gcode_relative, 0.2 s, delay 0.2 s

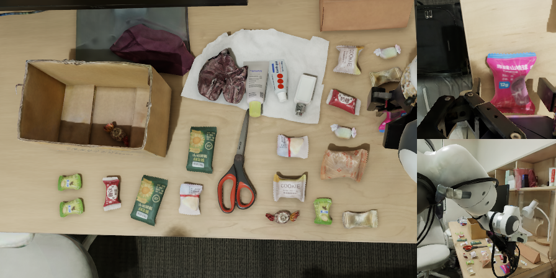R 624 -126 26, -2 1 -100, 27 96 0, 70. Camera 469 132 868, 19 12 -97, -14 -98 -15

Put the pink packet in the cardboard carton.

G91 G1 X-2.5 Y-0.5 Z-2.4 A0.0 B0.2 C0.1 S70.1
